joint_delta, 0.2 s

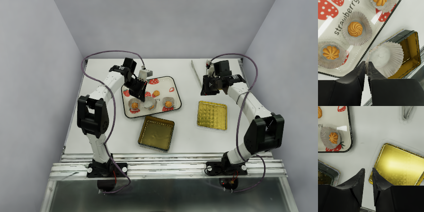R joints 10 89 75 -42 -9 8, 365 -204 168, 51 26 -82, 16 -97 -21, 15. L joints -17 109 92 -58 27 15, 351 126 133, 10 -52 -85, -60 -71 36, 2. Camera -169 45 952, 50 -1 -86, -1 -100 0

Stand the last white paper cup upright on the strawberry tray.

R500500500500500500501 L541538553498499482498
